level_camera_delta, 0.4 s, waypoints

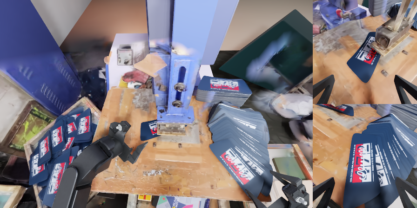R 324 522 59, -32 54 78, 84 -22 50, 99. L -86 509 220, 57 52 64, 72 5 -69, 99. Camera 595, -1 81 58, 100 2 0

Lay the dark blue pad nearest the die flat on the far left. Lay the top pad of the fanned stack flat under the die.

R505528501496502499499 L517516538490533508500
